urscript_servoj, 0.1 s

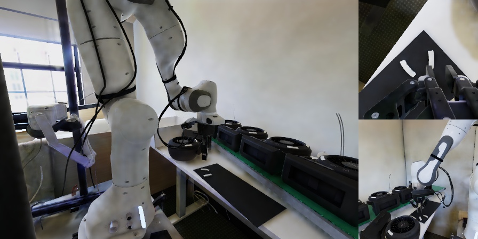R joints 5 -15 6 -164 2 149 56, 352 63 75, 1 0 -100, 72 69 0, 22. Camera -75 -438 381, 48 85 -20, 87 -49 1
servoj([0.0802, -0.2677, 0.1072, -2.8609, 0.0417, 2.6043, 0.9703])
rq_move(192)

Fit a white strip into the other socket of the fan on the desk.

servoj([0.0685, -0.1283, 0.0976, -2.8648, 0.0322, 2.7402, 0.9369])
